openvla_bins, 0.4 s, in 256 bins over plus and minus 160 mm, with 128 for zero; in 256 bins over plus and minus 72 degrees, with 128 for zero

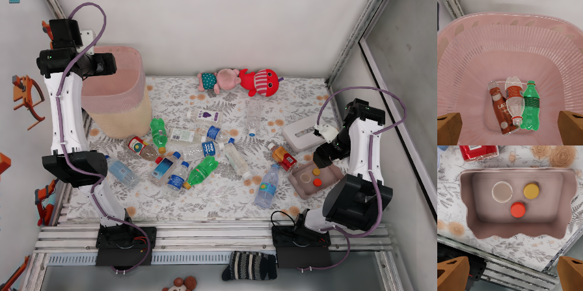R 374 49 872, -3 51 86, 90 -36 24, 69. L -389 -255 819, -13 -26 96, 99 -12 10, 75. Camera 958, 2 -49 -87

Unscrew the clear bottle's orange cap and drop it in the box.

128 128 128 128 128 128 192 128 128 128 128 128 128 208
